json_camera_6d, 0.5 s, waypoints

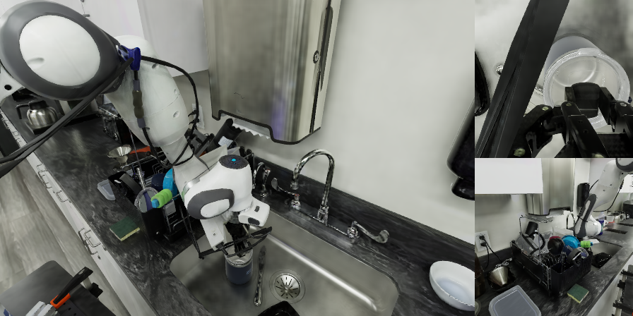R 7 291 773, 5 83 55, -40 -49 77, 30. Camera 618, -3 -86 -50
{"arm": {"position": [0.007, 0.291, 0.773], "rotation": [-0.916, 0.258, -0.307, -0.398, -0.493, 0.774], "gripper": 0.030}}

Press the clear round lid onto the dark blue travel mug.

{"arm": {"position": [0.012, 0.300, 0.780], "rotation": [-0.924, 0.229, -0.305, -0.379, -0.474, 0.795], "gripper": 0.000}}
